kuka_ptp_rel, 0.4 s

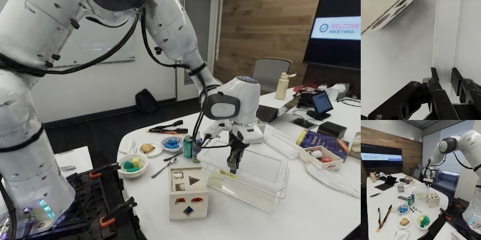R joints 8 41 -22 -111 26 148 32, 599 -150 174, 2 1 -100, 90 43 2, 23. Camera 138 -520 655, 46 77 -45, 86 -51 0

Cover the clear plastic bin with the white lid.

PTP_REL {A1 -1.03, A2 2.83, A3 0.99, A4 2.18, A5 0.65, A6 0.65, A7 -0.33}
GRIP(0.0)
